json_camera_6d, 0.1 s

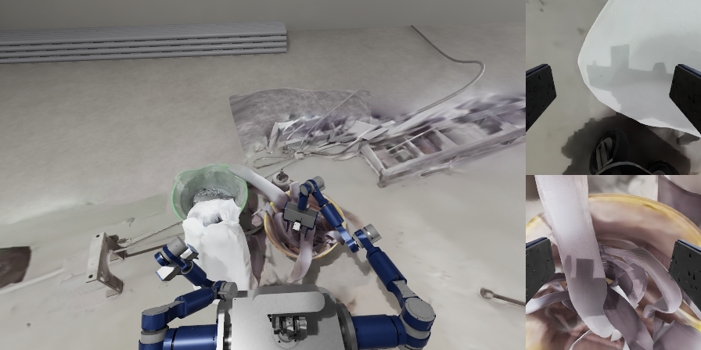R 171 285 1212, -2 74 67, -92 -27 27, 85. L -342 410 1100, 2 40 92, 72 -64 27, 86. Camera 1510, -2 -65 -76
{"right": {"position": [0.171, 0.285, 1.212], "rotation": [-0.386, 0.614, -0.688, -0.922, -0.275, 0.272], "gripper": 0.085}, "left": {"position": [-0.342, 0.410, 1.100], "rotation": [-0.698, -0.651, 0.299, 0.716, -0.643, 0.270], "gripper": 0.086}}

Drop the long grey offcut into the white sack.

{"right": {"position": [0.198, 0.312, 1.238], "rotation": [-0.273, 0.683, -0.678, -0.957, -0.120, 0.264], "gripper": 0.086}, "left": {"position": [-0.342, 0.409, 1.100], "rotation": [-0.698, -0.651, 0.299, 0.716, -0.643, 0.271], "gripper": 0.086}}
